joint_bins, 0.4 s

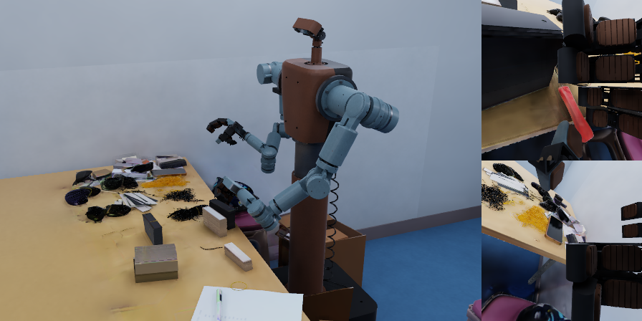R joints 89 -93 33 70 -97 -131 -38, 281 -418 182, 79 2 -61, -2 100 0, 100, tips -76 -56 119, -104 -169 115, -80 -183 111, -14 -81 61, 5 -92 53. L joints -114 -96 -62 28 -109 -71 -11, 364 -15 11, 53 -3 -84, 25 -95 19, 12, tips -70 83 99, -71 112 107, -43 106 96, -12 83 62, 8 91 52. Camera 937 1743 893, -32 -88 -34, -94 34 0

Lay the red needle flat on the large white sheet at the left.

128 128 128 128 128 128 128 176 128 128 128 128 128 128 128 128 128 128 128 128 128 128 128 131 130 131 138 128 131 123 17 129 128 128 128 128 128 128 128 128 128 128 128 128 128 128
